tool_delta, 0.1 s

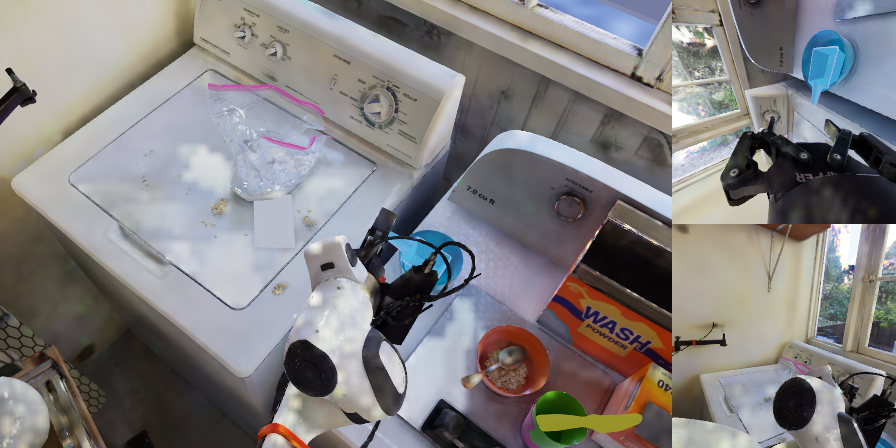R 74 786 490, 30 46 84, -32 87 -36, 88. Camera 934, 0 84 54, 100 0 0

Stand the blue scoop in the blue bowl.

done
